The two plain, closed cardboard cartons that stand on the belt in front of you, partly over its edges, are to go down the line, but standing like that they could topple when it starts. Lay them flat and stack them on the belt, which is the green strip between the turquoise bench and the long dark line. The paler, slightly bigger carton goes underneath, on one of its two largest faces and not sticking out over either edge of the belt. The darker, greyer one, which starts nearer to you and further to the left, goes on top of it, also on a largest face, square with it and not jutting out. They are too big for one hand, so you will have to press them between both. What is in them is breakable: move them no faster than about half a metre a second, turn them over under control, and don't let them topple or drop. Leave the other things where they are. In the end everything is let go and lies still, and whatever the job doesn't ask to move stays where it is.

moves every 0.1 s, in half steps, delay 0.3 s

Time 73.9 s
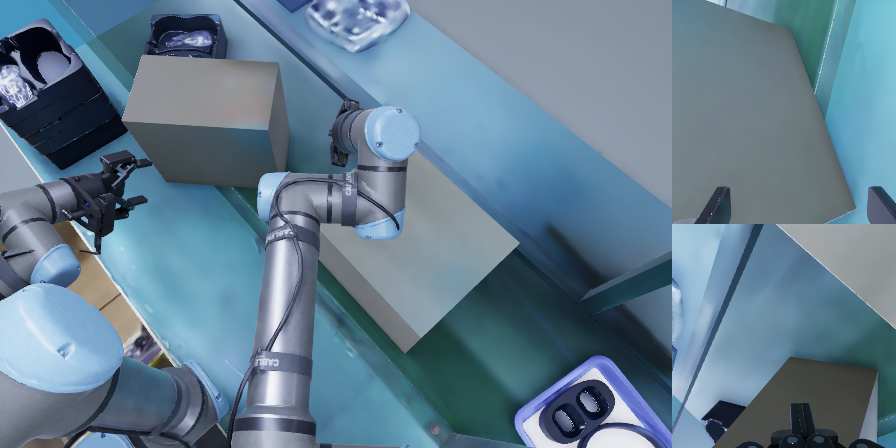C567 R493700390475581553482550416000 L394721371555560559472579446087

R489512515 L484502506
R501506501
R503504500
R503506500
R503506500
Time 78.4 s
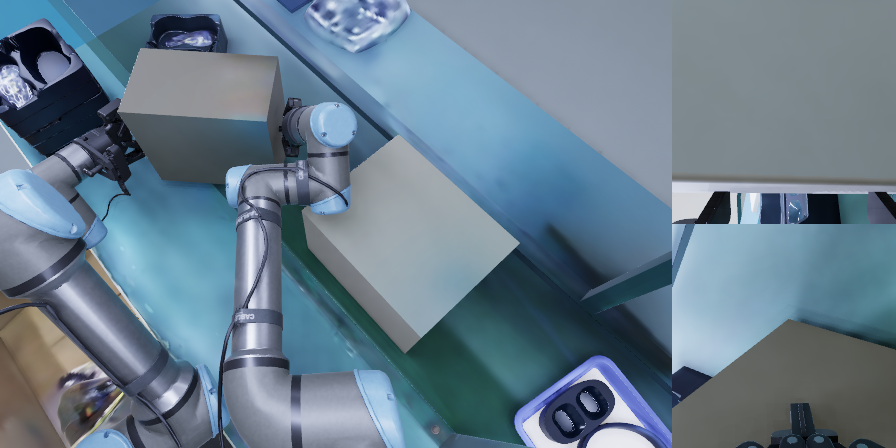C567 R468721405463578550494552415000 L391720413557529577498594465087

R485488498 L509496498
R484488500 L510496499
R484488500 L510496499
R484490500 L510496499
R485496498 L510496499
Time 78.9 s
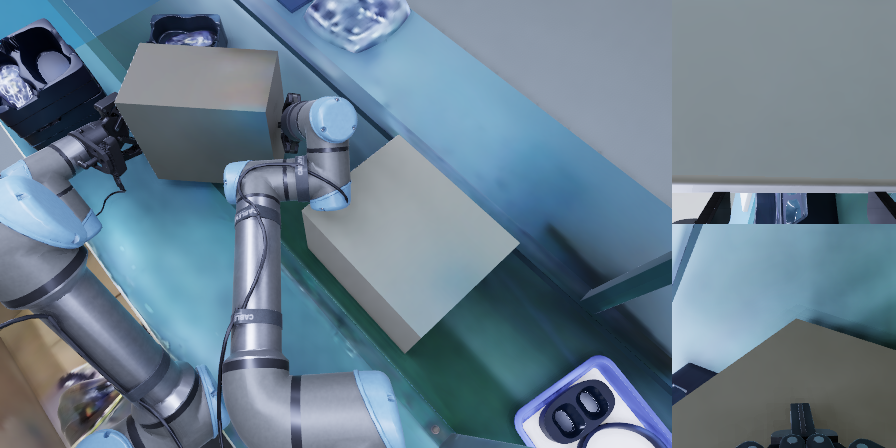C567 R468719405463578550494552415000 L391718413556532576498593462087

R485496498 L510496499
R485494498 L510496499
R484490500 L509496498
R484490500 L509496498
R484490500 L509496498
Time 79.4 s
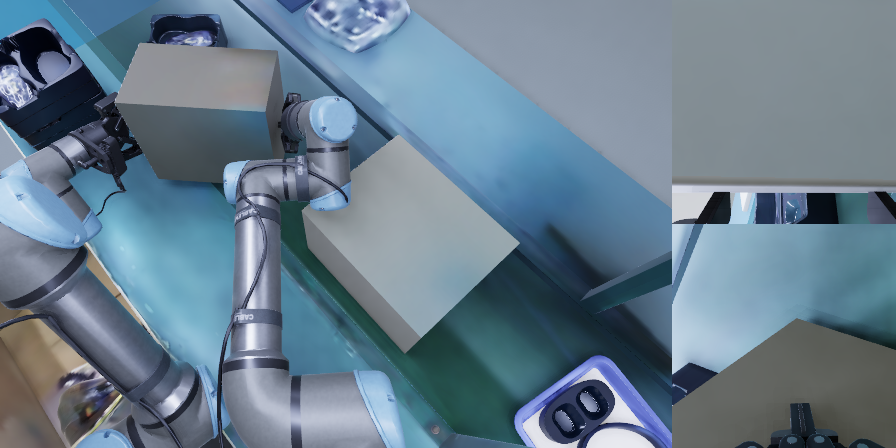C567 R468719405463578550494552415000 L391718413556532576498593462087

R485494498 L510494499
R485494498 L510494499
R485494498 L510496499
R484490500 L509496498
R484490500 L509496498
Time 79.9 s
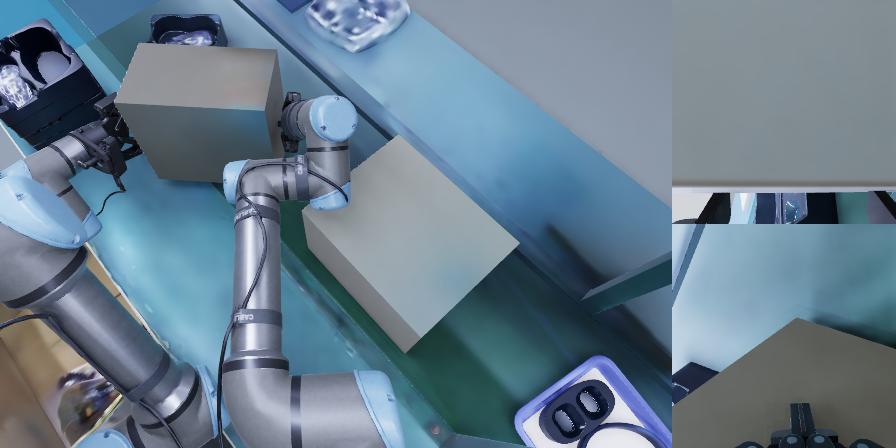C567 R468719405463578550494552415000 L391718413556532576498593462087

R485484498500498503500 L510488496
R486482493 L510482496
R490466482498502504500 L515468492497506500500
R492452473497506503500 L520460490494510500500
R501434456494510502500 L529440482492514499500
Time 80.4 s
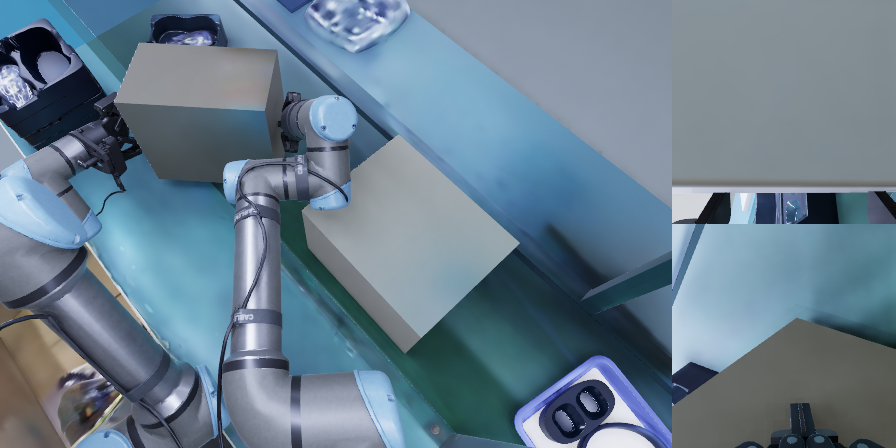C567 R468718404463578550494551414000 L392717413556532576498593462087

R506422449493512501500 L535428480492514499500
R511406437490514504500 L544410474487518501500
R517396432488516505500 L550400472484520503500
R520386429486516505500 L559390470480522504500
R524386431486516505500 L560388471478520506500
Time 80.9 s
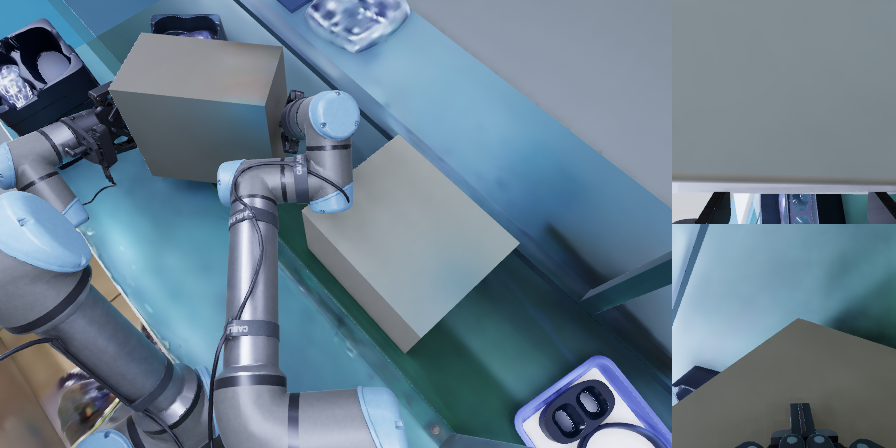C567 R471705395466581549486547413000 L396705410562538568494590456087

R527384434486514505500 L565388474477520507500
R529384437487514506500 L568390474475518508500
R535386437485514508500 L573396473473518508500
R539388436485516508500 L577400472471518510500
R545396431485516508500 L584408468471518510500
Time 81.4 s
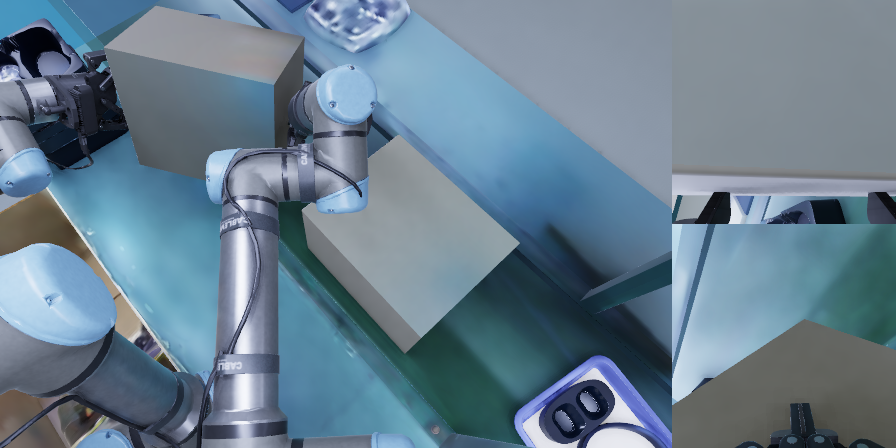C567 R480682380470585543472535411000 L407681404569552550482580442087

R548404428485516508500 L587414466471518512500
R556418421485516510500 L595430459469518514500
R560430417485516510500 L599440455468518515500
R565452411485516510500 L605466450468518515500
R567464406485516510500 L608474444469520517500
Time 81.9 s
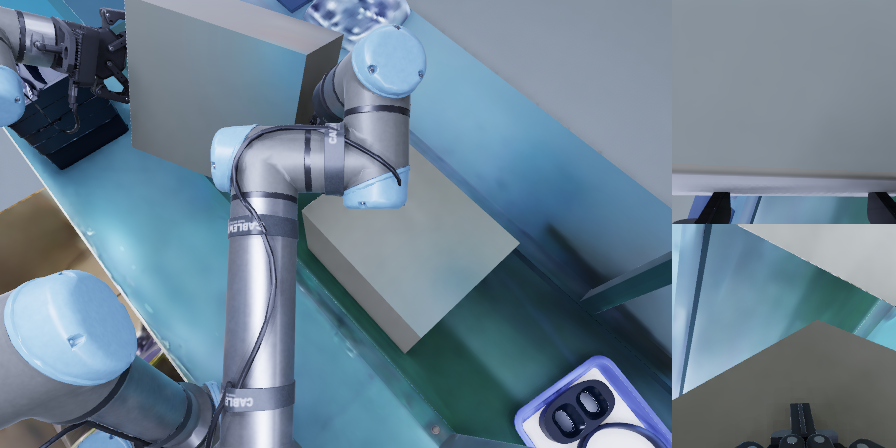C567 R493661364471589535459522412000 L424661397569567527467562429087

R568484402487518512500 L611492442469520517500
R570490401487518512500 L611500439471520518500
R571504402485518513500 L616514438471520518500
R574508403485518513500 L617516436473520518500
R577518408484518515500 L619524438473518518500
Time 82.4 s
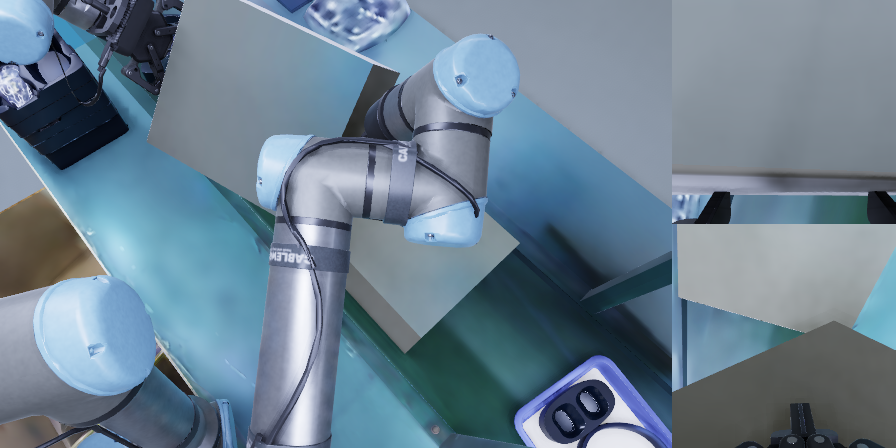C567 R511655343469591529445508417000 L447657386561579500450538422087

R576520411484516515500 L619528438473518521500
R579524420482514519500 L618534444473516521500
R580528424482514522500 L620536445473516521500
R583532434479514524500 L619542451475514523500
R586540440476514527500 L619544454473514524500
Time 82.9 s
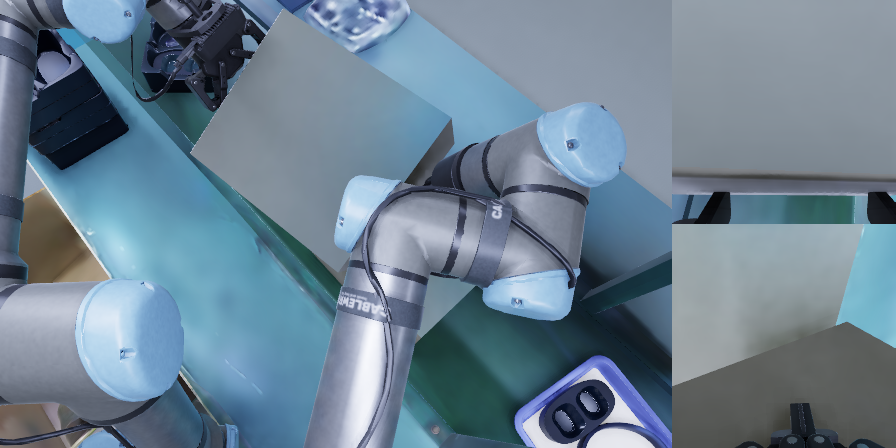C567 R530660322463591520434490425000 L472662373545585475435513425087

R588544452474512528500 L620550461474512525500
R588550457477510528500 L620552464474510525500
R577548475480506523500 L602552477479508521500
R563546487483504520500 L586546485481506517500
R537532502491502514500 L553534496488504511500
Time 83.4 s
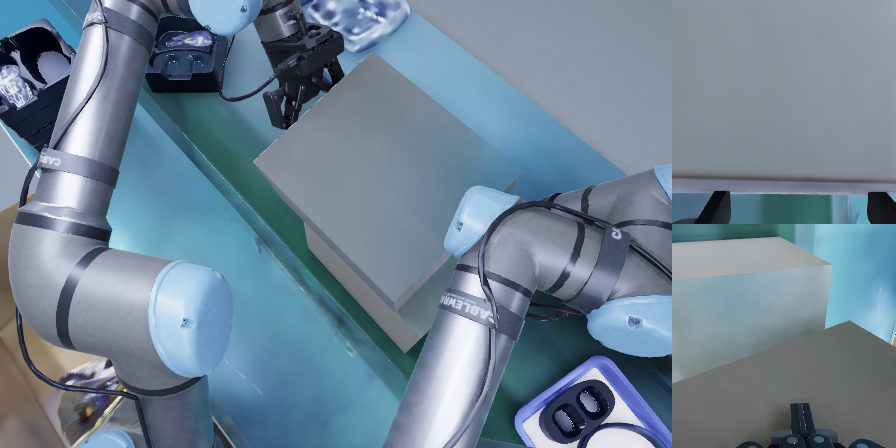C567 R551670308447585508431463437000 L498673364526585454428485432087

R519526507497502508500 L533524498493502507500
R499510508 L510510496
R498504507 L507504496
R494498505 L506500495
R494498505 L506500495
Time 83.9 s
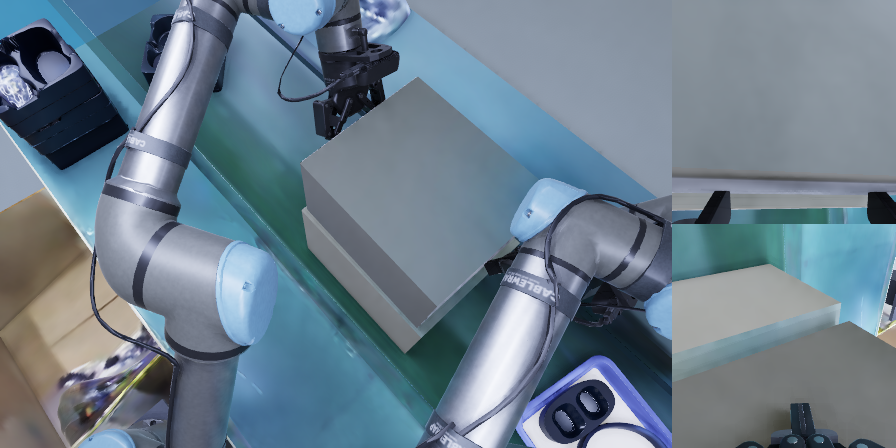C567 R561678307440580503434452442000 L509680363517583446428473436087

R493498504 L506500495
R494498505 L506500495
R494496505 L506500495
R494492505 L506498495
R493496504 L505498493
R493498504 L505498493
R494496505 L505500493
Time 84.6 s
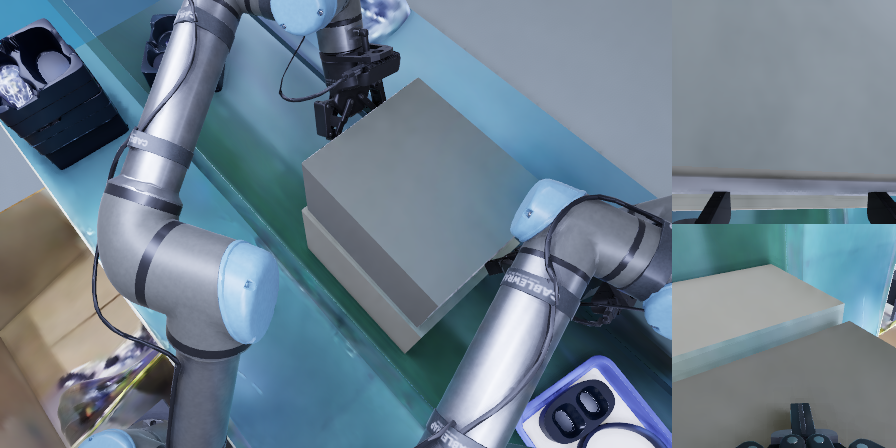C567 R561678307440580503434452442000 L509680363517583446428473436087

R494494505 L506498495
R494492505 L506498495
R493496504 L505496493
R493496504 L505498493
R493496504 L505498493
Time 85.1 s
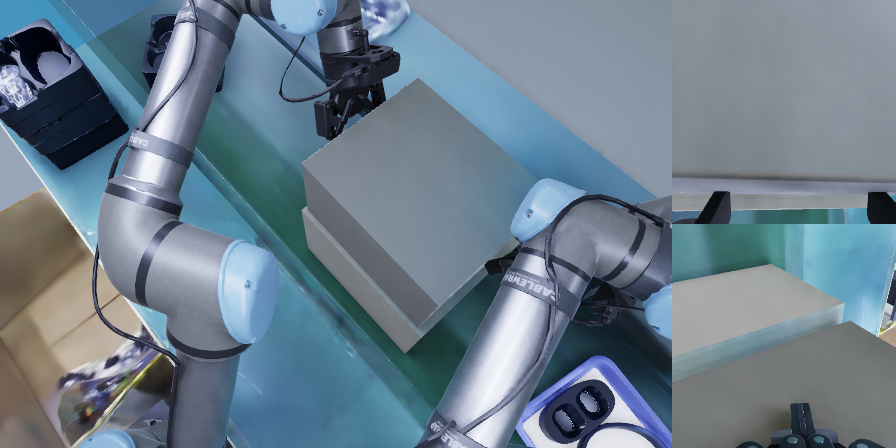C567 R561678307440580503434452442000 L509680363517583446428473436087

R494494505 L505498493
R494492505 L505496493
R494492505 L505496493
R493496504 L505496493
R493496504 L505496493
R494504505500498500500 L505504493
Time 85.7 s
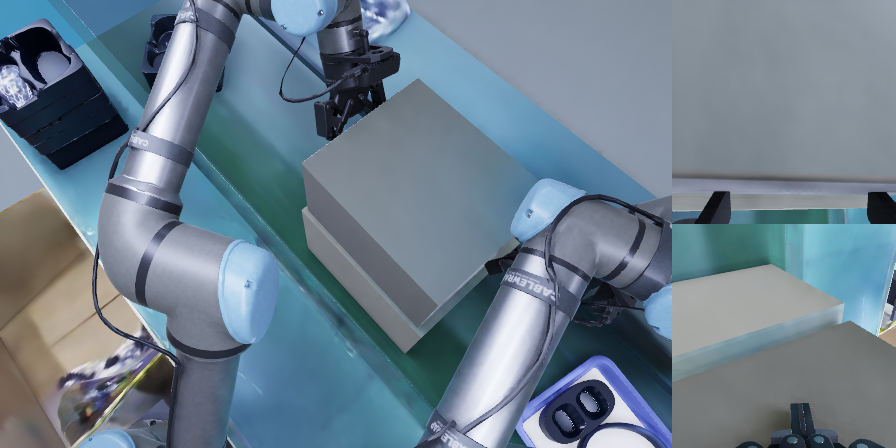C567 R561678307440580503434452442000 L509681363517582446428473436087

R495508507 L505512493499498499500
R495514507 L505516493
R495516507 L505514493
R494512505 L503510495
R494506505 L503510495
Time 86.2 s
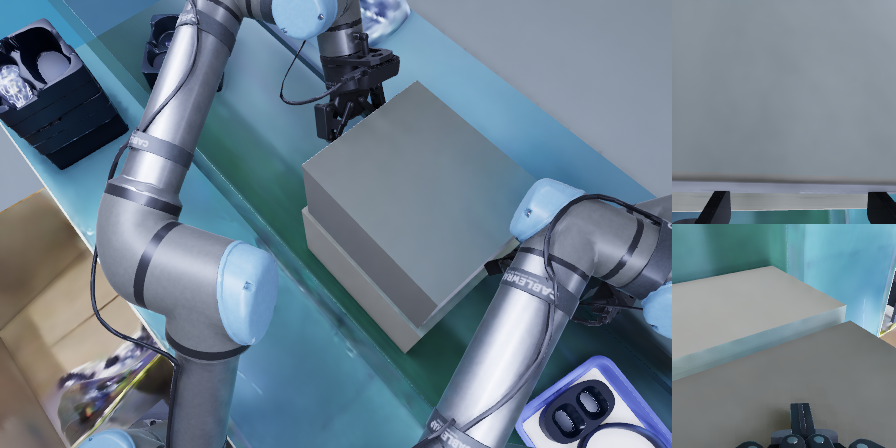C567 R561680307440580502434452442000 L509683363517582446428473436087

R493502504 L505502493
R493498504 L505500493
R497496497 L500496500
R502494493 L494496505
R511496482 L486496515
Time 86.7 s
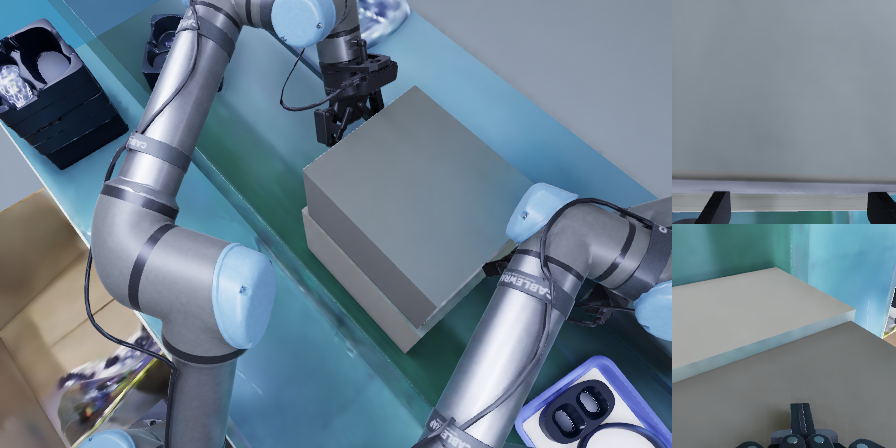C567 R561683307440580502434452442000 L509686363518582446428473436087

R520496474 L479500524
R511492464500500500540 L465498518
R494490460500500500540 L453496507
R470486451500500500540 L436494488
R456486448500500500540 L429486477
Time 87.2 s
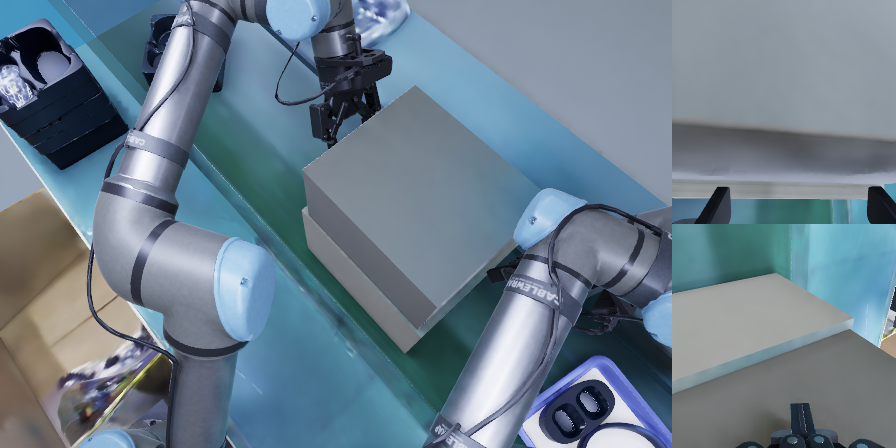C567 R564683303440580502435452442001 L506685367518582446428473436087

R453484450501500499540 L434486473
R457486461501500499540 L443488478
R476490479501500499539 L468494488
R486492491500500500527 L483494493
R497496500500500500516 L499496499
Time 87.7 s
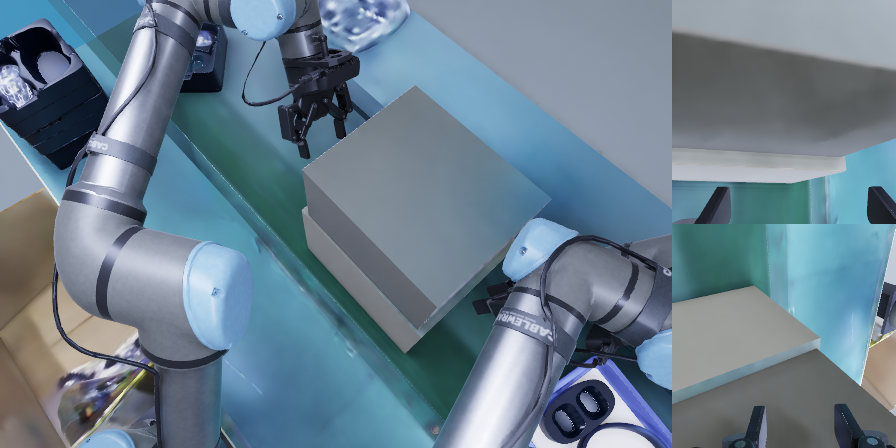C567 R556680292440580502434452442060 L492684363518582446428473436087

R497496500
R499496501
R499496501
R499498501
hold
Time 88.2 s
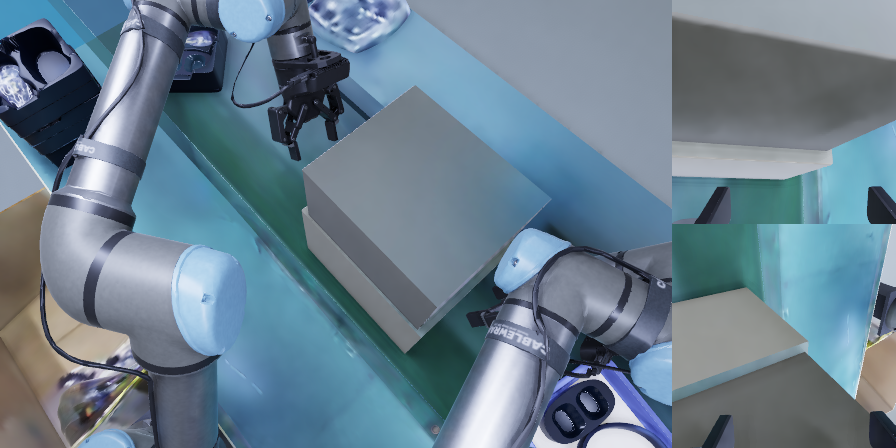C567 R555680291440580502434452442087 L490683363518582446428473436087

hold
hold
hold
hold
hold
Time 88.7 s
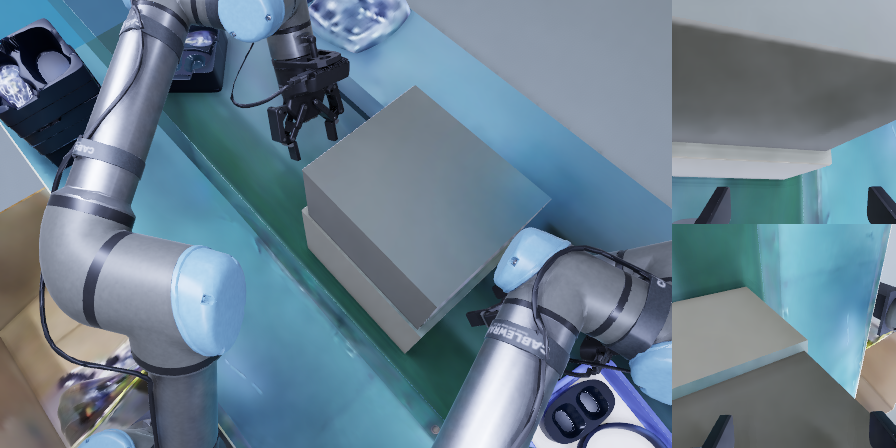C567 R555680291440580502434452442087 L490683362518582446428473436087

hold
hold
hold
hold
hold
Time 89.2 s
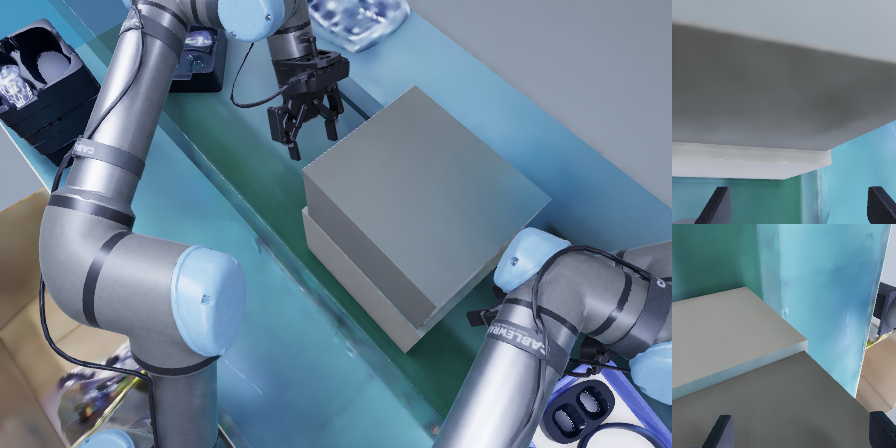C567 R555680291440580502434452442087 L490683362518582446428473436087

hold
hold
hold
